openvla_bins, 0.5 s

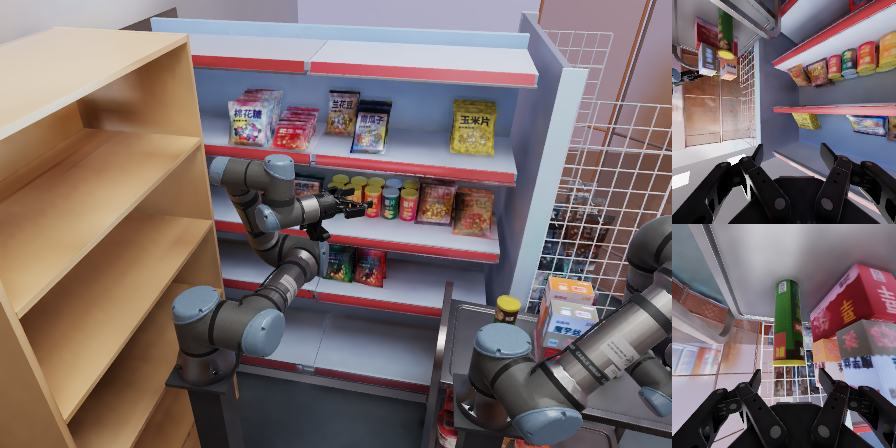R 873 313 1429, 4 -10 99, -100 -2 4, 87. L 78 -76 1436, 83 -20 51, -54 -45 71, 88. Camera 1272, 0 -84 -54

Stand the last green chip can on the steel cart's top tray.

128 128 127 128 128 128 255 128 128 128 128 128 128 254
